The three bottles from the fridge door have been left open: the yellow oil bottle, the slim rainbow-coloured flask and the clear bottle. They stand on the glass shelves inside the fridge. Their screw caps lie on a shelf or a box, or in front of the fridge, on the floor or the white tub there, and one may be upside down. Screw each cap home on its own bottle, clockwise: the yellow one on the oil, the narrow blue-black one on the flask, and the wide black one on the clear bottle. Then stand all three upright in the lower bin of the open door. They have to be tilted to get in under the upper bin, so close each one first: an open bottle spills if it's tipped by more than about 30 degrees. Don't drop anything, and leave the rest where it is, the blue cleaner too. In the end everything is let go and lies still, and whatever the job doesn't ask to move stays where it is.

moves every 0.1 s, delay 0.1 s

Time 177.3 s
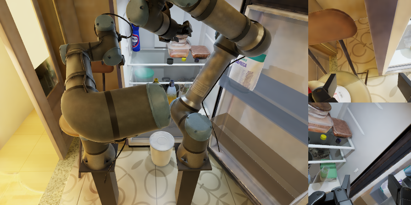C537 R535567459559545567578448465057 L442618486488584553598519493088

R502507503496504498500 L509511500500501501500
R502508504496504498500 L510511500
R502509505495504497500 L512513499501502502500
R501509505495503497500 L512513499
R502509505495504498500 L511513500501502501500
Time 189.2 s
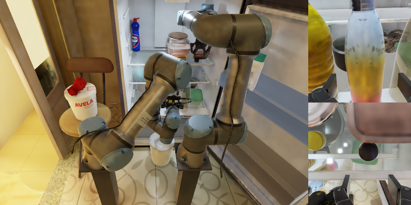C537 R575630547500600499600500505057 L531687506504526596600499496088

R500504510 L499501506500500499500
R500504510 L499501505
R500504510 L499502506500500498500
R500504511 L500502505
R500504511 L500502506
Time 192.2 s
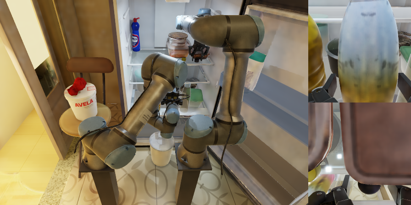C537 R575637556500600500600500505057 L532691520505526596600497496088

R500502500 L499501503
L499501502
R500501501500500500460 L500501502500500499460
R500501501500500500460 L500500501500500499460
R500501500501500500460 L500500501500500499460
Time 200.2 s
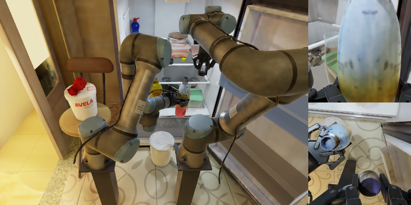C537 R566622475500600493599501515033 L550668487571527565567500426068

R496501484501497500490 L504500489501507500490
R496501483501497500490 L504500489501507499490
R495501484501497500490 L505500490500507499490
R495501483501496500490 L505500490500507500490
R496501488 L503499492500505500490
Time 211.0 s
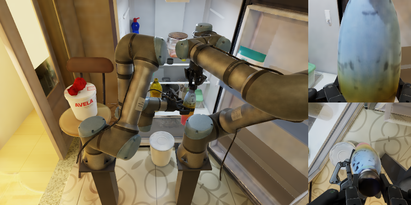C537 R554638466499600500557501418033 L559670467592526530531500405068

R500500500500515500490
R500500501500515500490
R500500501500515500490
R500500501499515500490
R500500500499516500490
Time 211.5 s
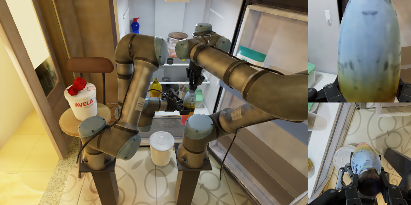C537 R554638466499600500537500407033 L559670467592526530531500405068

R500500501500516500490
R500500501500516500490
R500500501500515500490
R500500500500500500490
R500500500500500500490
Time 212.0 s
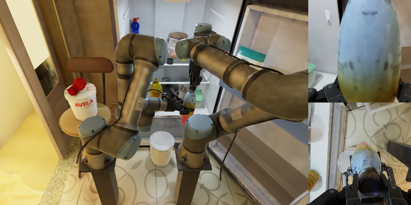C537 R554638466499600500516500401033 L559670467592526530531500405068

R500499499
R500500500500504500490
R500500500500494500490
R500500500500488500490
R500500500500484500490
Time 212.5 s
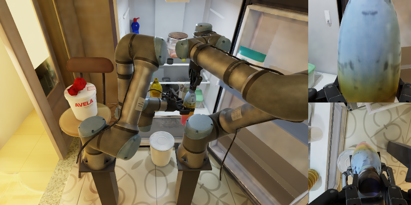C537 R555638466499600500524500403033 L559670467592526530531500405068

R500500501500484500490
R500501501500489500490
R500501501500495500490
R500502500
R500502500
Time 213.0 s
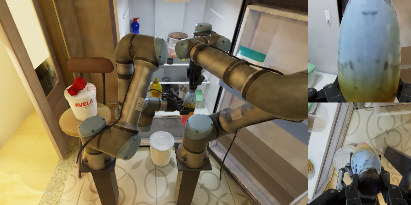C537 R554638466499600500538500408033 L559670467592526530531500405068

R500503500
R500503500
R500504500
R500500500
hold
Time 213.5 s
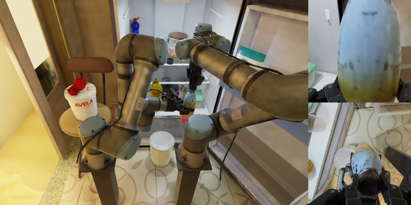C537 R554638467499600500538501408033 L559670467592526530531499405068

L500498499
hold
R500500500500506500490
R500500500500512500490
R500500500500519500490
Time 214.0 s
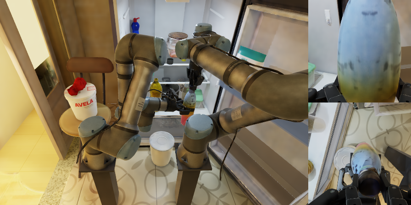C537 R554638466499600500532500405033 L559670467592526530531500405068

R500500500500522500490
R500499500500524500490
R500498500500524500490
R500498500500523500490
R500500500500500500490
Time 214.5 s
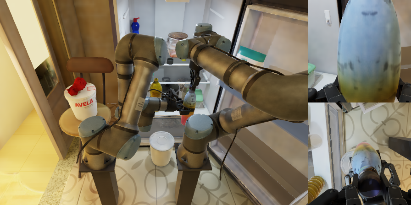C537 R555638466499600500497500400033 L559670467592526530531500405068

R500500500500500500490
R500499500500497500490
R500498499500507500490
R500498499
R500498499
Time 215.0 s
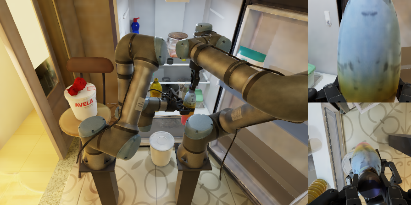C537 R555637466499600500497500400033 L559669467592525530530500405068

hold
R500498500
R500498500
R500497500
R500500500 L500502501
L500502501
L500502501
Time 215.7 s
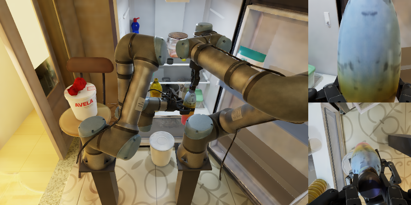C537 R555637466499600500497500400033 L559669467592525530530500405068

L500502501
R500500500500504500490
R500501500500507500490
R500500500500510500490
R500500500500509500490
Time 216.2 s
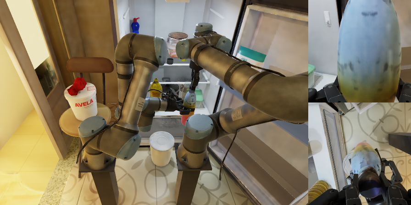C537 R555637466499600500490500400033 L559669467592525530531500405068

R500500500500500500490
R500500500500500500490
hold
hold
hold
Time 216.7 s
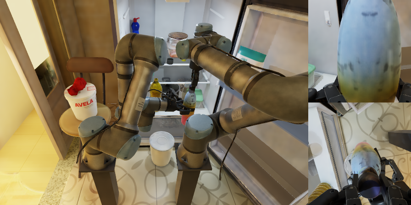C537 R555638466499600500487500401033 L559669467592525530531500405068

R500499500
hold
R500498500
R500498500
R500497500
R500500500
hold
R500500501
R500499502
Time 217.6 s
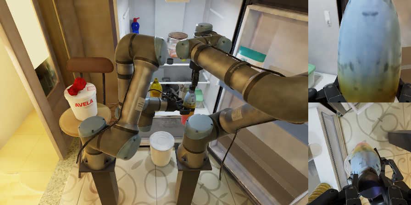C537 R555637465499600500487500401033 L559669467592525530531500405068

R500500502
hold
hold
hold
R500499501500500500525
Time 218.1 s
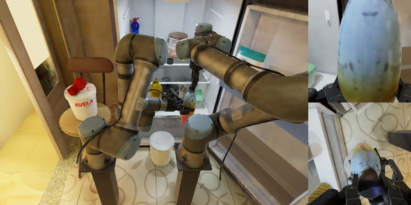C537 R555638466499600500487499401033 L559670467592526530531500405068

R500499501500500500525
R500499501500500500525
R500500500500500500517
R500500500500500500505
hold
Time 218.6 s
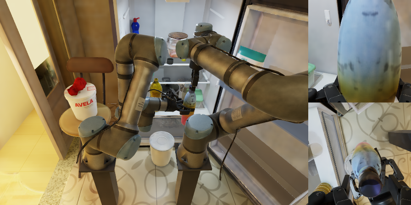C537 R555637466499600500487500401057 L559670467592526530531500405068

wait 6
R500494499 L500500499
R500488499 L501501498500501500490
R500483499501500501500 L502502498
R500483500 L502503497
R501483500 L502503498499501501490
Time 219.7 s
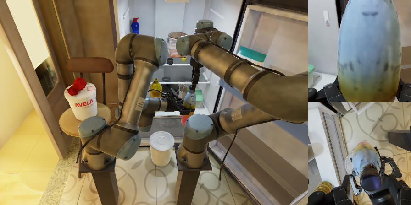C537 R555633466498600501487500401057 L559670466592526529530500405068

R501483500501499501500 L502503498
R501484499 L502503498499502501490
R500485499 L502503497
R502484498502500501500 L503504496500502500490
R503484498503499502500 L505506495499502500490
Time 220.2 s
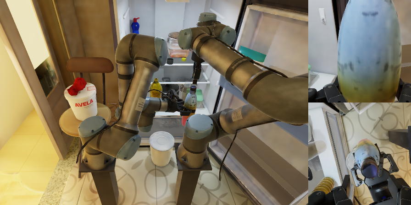C537 R555625466497600502488502401057 L560671465593527527528500404068

R504484497503499503500 L506506494499503500490
R503484497503499503500 L506507493499504501490
R504484497503499503500 L506507493499504501490
R504484497503499502500 L506507492499503501490
R504484497503499502500 L506507493499503500490
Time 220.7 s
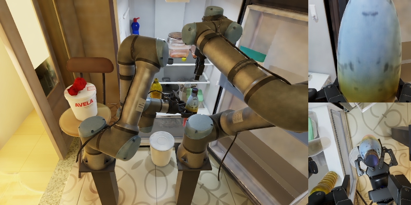C537 R557618464493600507490506401057 L563673462594527522523499403068

R502488497 L504505495
R503489496502499502500 L506503494500503500490
R504489495502498502500 L508502492501504500490
R506486493503498503500 L510502489501506500490
R505485493503498503500 L510502490501506499490
